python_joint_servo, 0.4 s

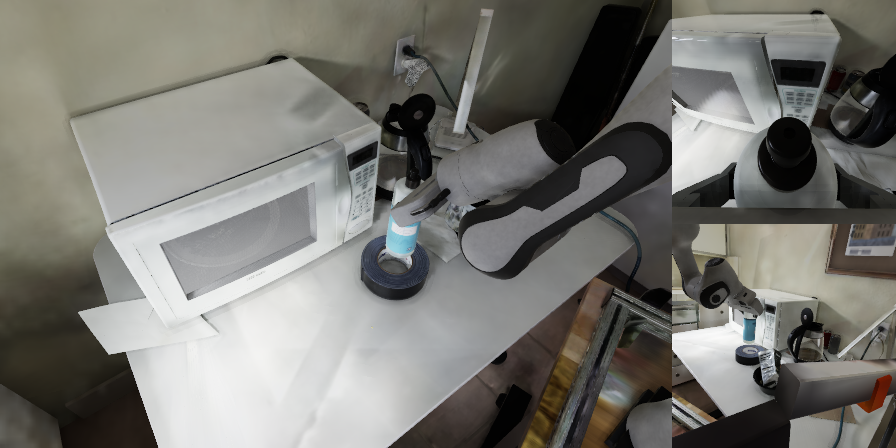R joints -5 8 20 -149 14 197 34, 545 110 251, 64 13 -75, 17 -98 -2, 59. Camera 195 552 764, 54 -41 -73, -60 -80 0
arm.servo_j([-0.092, 0.135, 0.350, -2.592, 0.253, 3.444, 0.585])
arm.gripper.move(0.059)

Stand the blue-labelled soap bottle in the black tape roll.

arm.servo_j([-0.082, 0.245, 0.337, -2.573, 0.235, 3.552, 0.555])
arm.gripper.move(0.047)
